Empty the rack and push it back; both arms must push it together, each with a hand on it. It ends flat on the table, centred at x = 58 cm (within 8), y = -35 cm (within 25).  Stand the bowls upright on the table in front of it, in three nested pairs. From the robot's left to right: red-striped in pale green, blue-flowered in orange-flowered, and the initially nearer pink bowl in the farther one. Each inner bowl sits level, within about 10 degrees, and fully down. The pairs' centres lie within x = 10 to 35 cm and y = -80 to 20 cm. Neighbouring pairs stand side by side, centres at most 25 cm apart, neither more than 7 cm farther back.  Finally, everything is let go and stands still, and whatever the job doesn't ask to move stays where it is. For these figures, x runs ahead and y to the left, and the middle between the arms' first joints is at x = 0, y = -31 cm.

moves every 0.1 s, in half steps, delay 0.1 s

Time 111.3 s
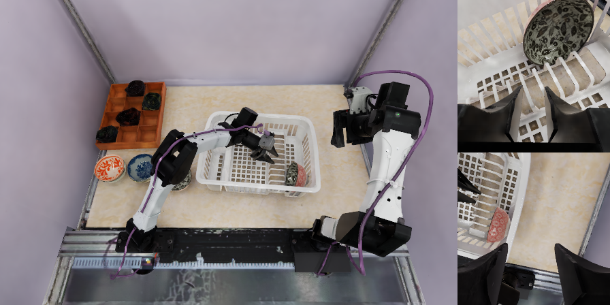C561 R582670352485582555598505519066 L539718357587529460455513412029

L540480504503506486500
L540482504503506486500
L538484500503506486500
L531484498503504489500
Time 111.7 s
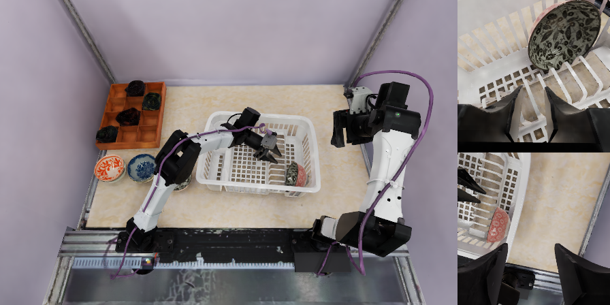C561 R582670352485582555598505519066 L542719358587526459454513412029

L527480499506504489500
L523476501507504490500
L521476499507504490500
L521478499506504492500
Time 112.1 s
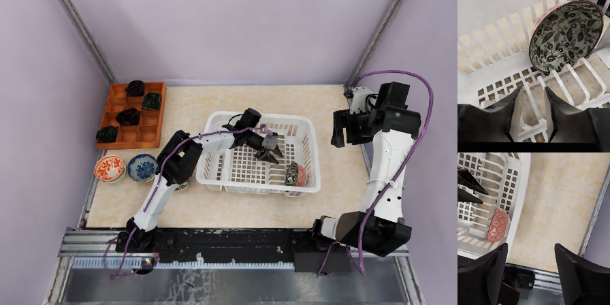C561 R582670352485582555598505519066 L543719358587525459454513412029

L521478499506504492500
L518480499506504492500
L510490499503502494500
hold
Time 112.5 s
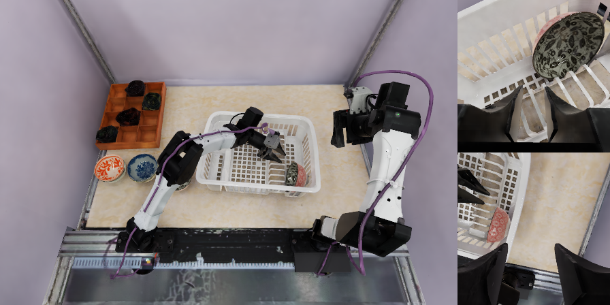C561 R582670352485582555598505519066 L546716358588523457453518413029

L499504501
L497506503
L496506501
L496506501
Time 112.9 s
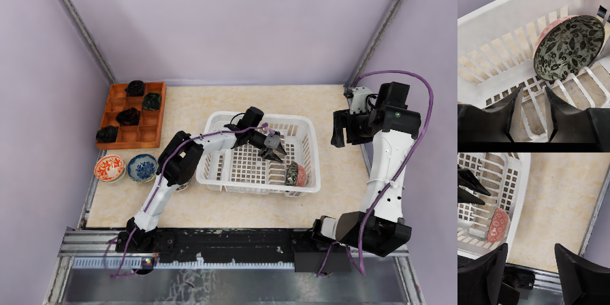C561 R582670352485582555598505519066 L546716358588522457453518413029

L496504501
L497502500
hold
L497502500
L497502500
hold
hold
L497502500
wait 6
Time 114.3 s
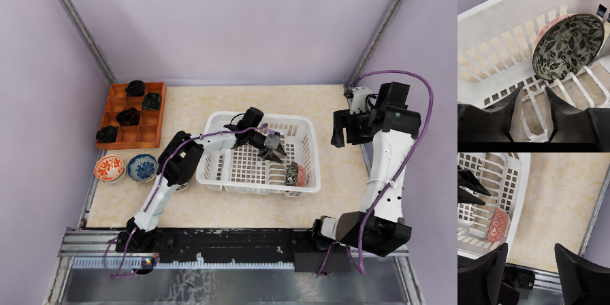C561 R582670352485582555598505519066 L546717357588523457453517413029

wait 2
L524500488
L549504476
L559504472
L564506472504498499500
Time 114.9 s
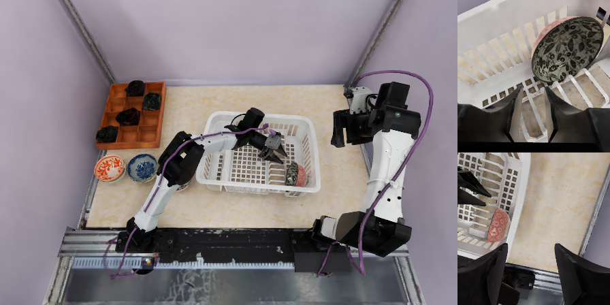C561 R582670352485582555598505519066 L549717355587522456453515413029

L556502486506496497500
L544494503507494496500
L535486514509492495500
L529486516509494495500
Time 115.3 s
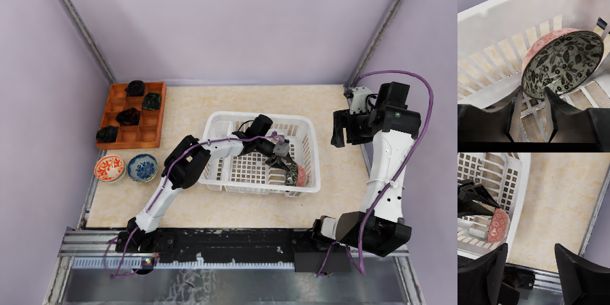C561 R582670352485582555598505519066 L553719351587523456452513413029

L525488512509496495487
L525488509509496495487
L522490509507496496491
L522490509507496496500
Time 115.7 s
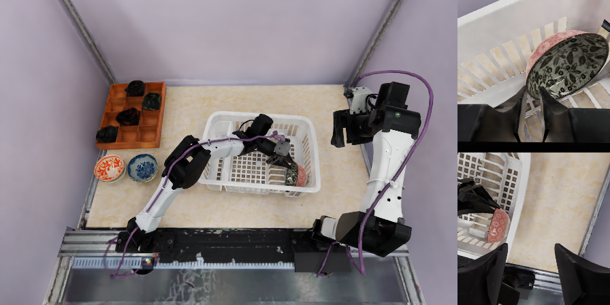C561 R582670352485582555598505519066 L554718351587523457453514413017

L518492508506498495500
L513496505
L504500504501500499483
L500500503500500500483
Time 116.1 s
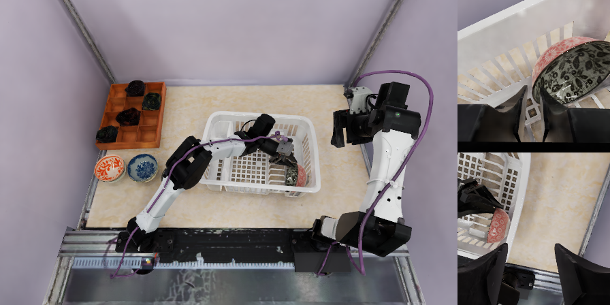C561 R582670352485582555598505519066 L557718352588522458454517413009

L499498501500500500491
hold
hold
hold
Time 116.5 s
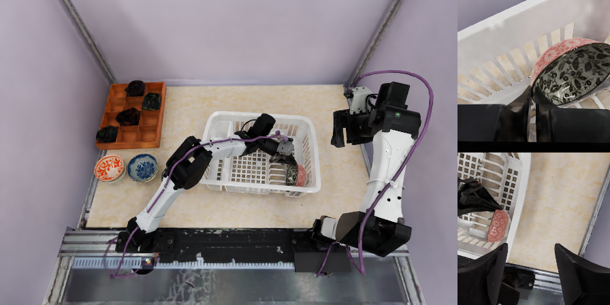C561 R582670352485582555598505519066 L557717352588522458454517413005

L497488503
L497474503
L498438513
L498404524
L481384521493488501497
L463380510483476505497
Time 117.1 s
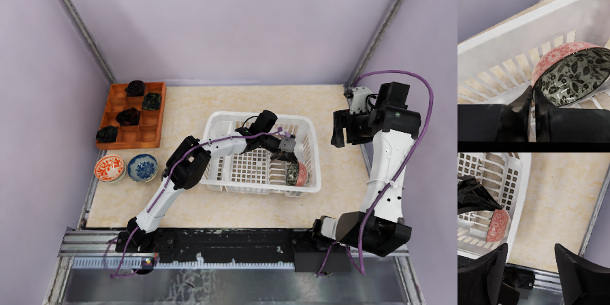C561 R582670352485582555598505519066 L558711354588523459455517412004

L435390495473466509497
L421380492469460508497
L417372496472458502497
L415378500472456502497
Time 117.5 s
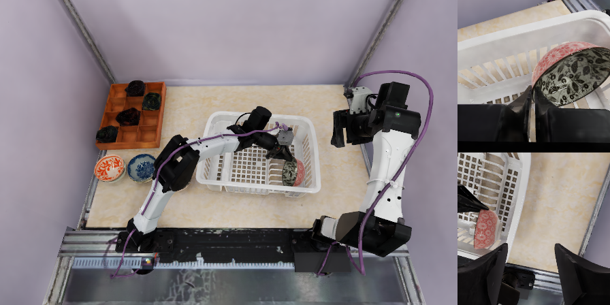C561 R582670352485582555598505519066 L548703351592528471470499405004

L438406504480466497497
L436422500479466498497
L431430497476466501497
L441444496480472502497
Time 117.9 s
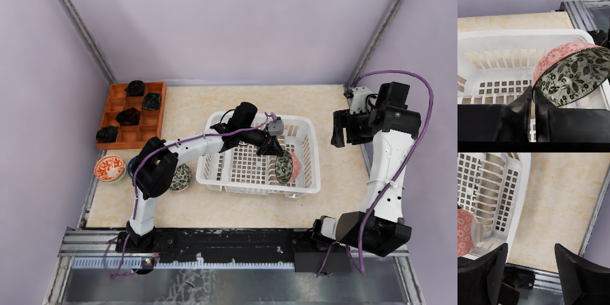C561 R582670352485582555598505519066 L539695351594529483487487402004

L432430498480468499497
L425426494479466501497
L434444488480472499497
L428442491479468501497
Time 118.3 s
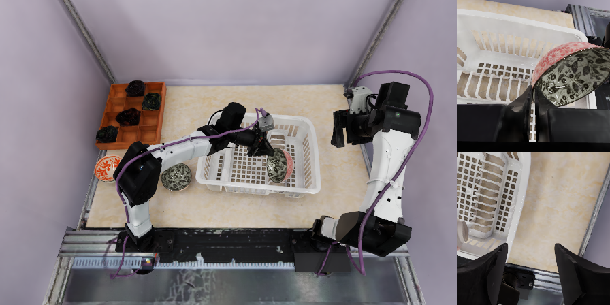C561 R582670352485582555598505519066 L530689350595532495502478403004

L422444491476466504497
L432460490479472504497
L424458489476468504497
L418458489473466504497
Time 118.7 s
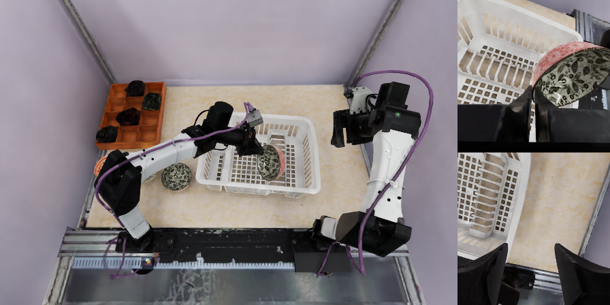C561 R582670352485582555598505519066 L522684350594534505516470406004

L430470487476472504497
L423466485474468505497
L418466484474466505497
L433478484477472505497
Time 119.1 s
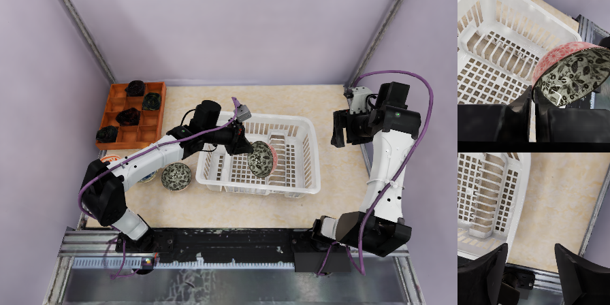C561 R582670352485582555598505519066 L512680349591540515531461413004

L421476484474468505497
L417478485473466506497
L431486485476472504497
L423484482474468505497
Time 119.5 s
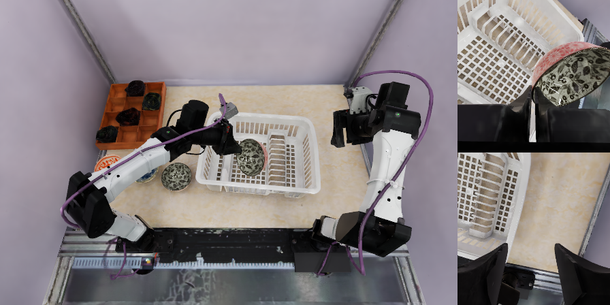C561 R582670352485582555598505519066 L501677348586546524546454424004

L419484478473466506497
L431492480477472505497
L421492481474468505497
L417492479472466505497
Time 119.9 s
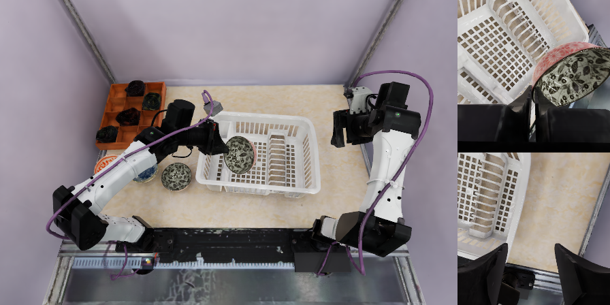C561 R582670352485582555598505519066 L492675346580551530557449435004

L433498481476472504497
L426496480474470505497
L421494475473468506497
L436494478479474504497
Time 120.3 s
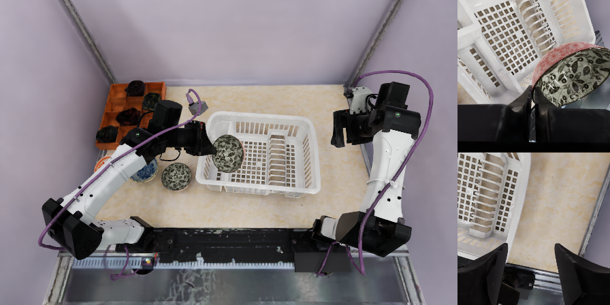C561 R582670352485582555598505519066 L481676345573560534568445451004

L427490481477468505497
L424484478479466504497
L440482483482474501497
L430482484482470501497
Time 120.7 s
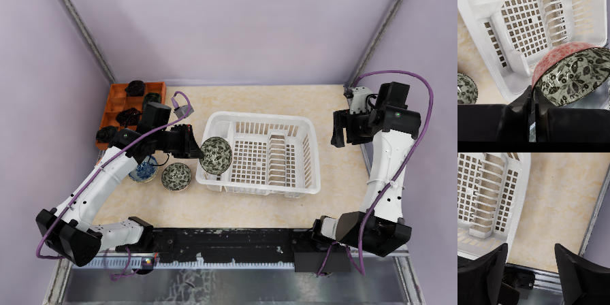C561 R582670352485582555598505519066 L469678343563568537578445471004

L428482482480468502497
L442484483484474501497
L437488480483470502497
L433494476480470502497
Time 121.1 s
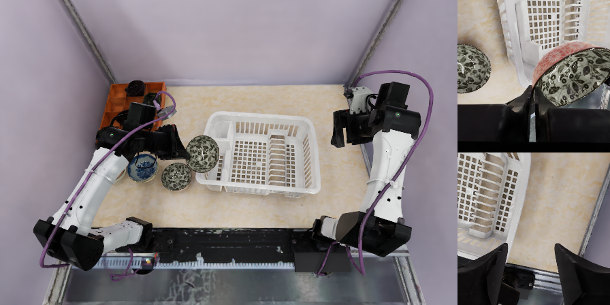C561 R582670352485582555598505519066 L460678342554575539583446487004

L445492480484476501497
L435500481483470502497
L437508477482470504497
L450504479486476502497
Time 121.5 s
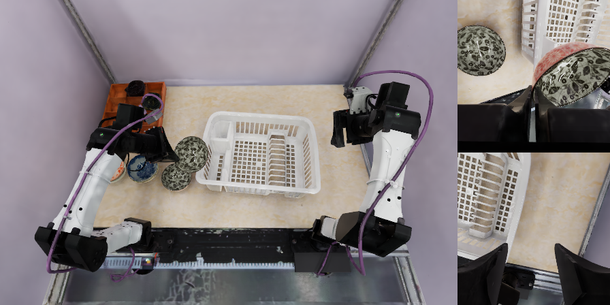C561 R582670352485582555598505519066 L450680341546580537586448505004

L444518479482472504497
L444532476477470505497
L457528478482476504497
L454548475476472506497
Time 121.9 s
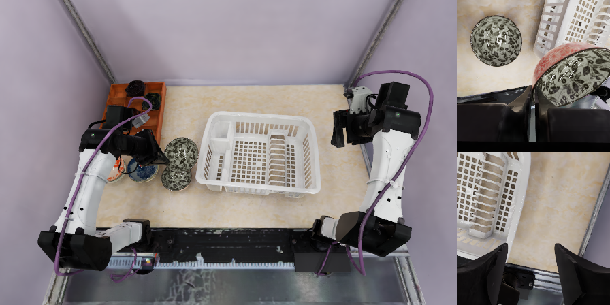C561 R582670352485582555598505519066 L441683340537585538585453522004

L457564472472470505497
L468556475476474504497
L471560478474470505497
L481558482477472505497
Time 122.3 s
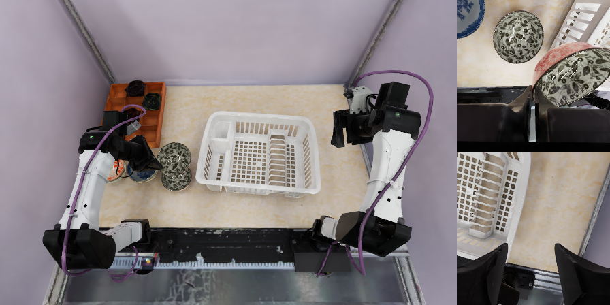C561 R582670352485582555598505519066 L435690338529590533584459537004

L481562485476472504497
L486550488483478502497
L490542495487480501497
L493536498490480501497
